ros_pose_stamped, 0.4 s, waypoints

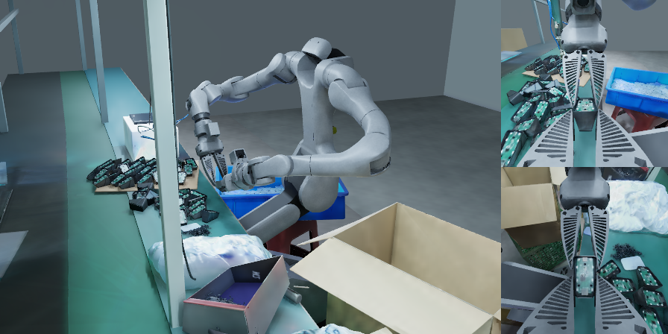R 375 -19 117, -6 64 -77, 99 10 0, 36. L 371 23 118, 9 -88 -46, -100 -10 0, 39. Camera 883 1682 818, -33 -88 -34, -94 35 0
right_pose: {position: {x: 0.3747, y: -0.0188, z: 0.1172}, orientation: {x: -0.630, y: -0.698, z: -0.229, w: 0.253}}
right_gripper: {position: 0.0357}
left_pose: {position: {x: 0.3707, y: 0.0233, z: 0.1182}, orientation: {x: 0.633, y: -0.574, z: 0.385, w: 0.348}}
left_gripper: {position: 0.0393}

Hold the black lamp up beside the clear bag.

right_pose: {position: {x: 0.3742, y: -0.0187, z: 0.1170}, orientation: {x: -0.630, y: -0.698, z: -0.230, w: 0.251}}
right_gripper: {position: 0.0279}
left_pose: {position: {x: 0.3698, y: 0.0233, z: 0.1174}, orientation: {x: 0.633, y: -0.574, z: 0.385, w: 0.350}}
left_gripper: {position: 0.0000}
